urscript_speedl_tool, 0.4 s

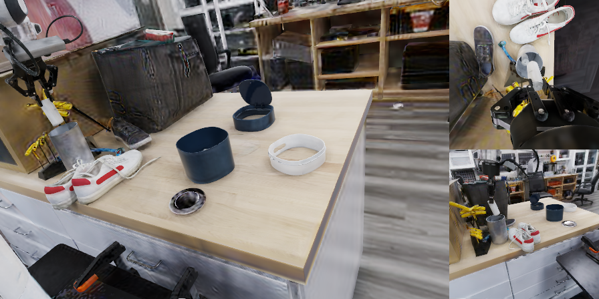R -580 181 851, -15 98 12, -66 -1 -75, 27. Camera 431, -10 47 88, 98 21 0

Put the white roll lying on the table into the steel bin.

speedl(in_tool([-0.007, 0.002, 0.002, 0.01, -0.01, -0.01]), a=5)
rq_move(254)
